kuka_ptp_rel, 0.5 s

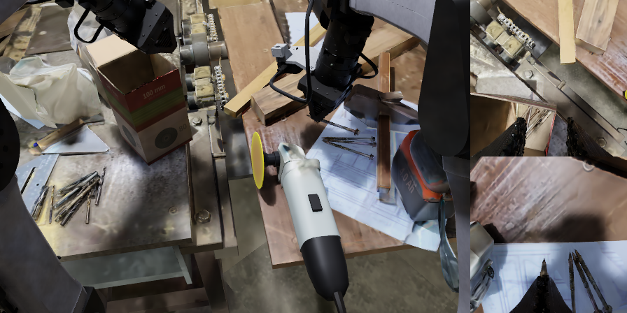R joints 19 128 112 -71 -8 -40, 418 -60 87, 1 15 -99, 86 -51 -7, 4. L joints 1 98 93 -55 16 32, 428 193 224, 49 -27 -83, -57 -82 -7, 31. Camera -83 0 567, 63 12 -77, 11 -99 -6

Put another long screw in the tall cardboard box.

R: PTP_REL {A1 0.53, A2 1.31, A3 4.92, A4 0.37, A5 -0.79, A6 32.24}
R: GRIP(0.0)
L: PTP_REL {A1 -6.06, A2 -10.69, A3 -22.79, A4 30.49, A5 -0.80, A6 -10.55}
L: GRIP(32.2)
